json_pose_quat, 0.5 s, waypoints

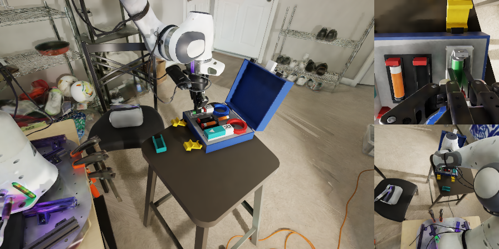R 593 14 4, 3 -4 -100, 16 99 -3, 14. Camera 223 -494 441, 41 65 -64, 86 -52 3
{"arm": {"position": [0.593, 0.014, 0.004], "rotation": [0.014, 0.080, 0.997, -0.017], "gripper": 0.014}}

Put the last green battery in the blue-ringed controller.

{"arm": {"position": [0.596, 0.017, -0.001], "rotation": [0.000, 0.075, 0.997, -0.005], "gripper": 0.000}}
